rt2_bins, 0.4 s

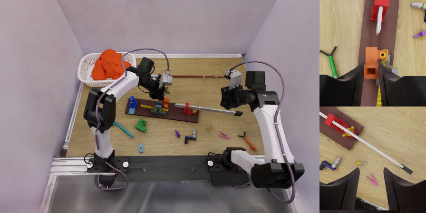R 248 -278 216, 58 27 -77, 42 -91 1, 43. L 335 19 132, -7 -78 -62, -100 4 6, 24. Camera -183 49 938, 49 -1 -87, -1 -100 1

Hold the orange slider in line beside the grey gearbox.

0 128 128 128 128 128 128 126 122 125 122 124 127 124 255
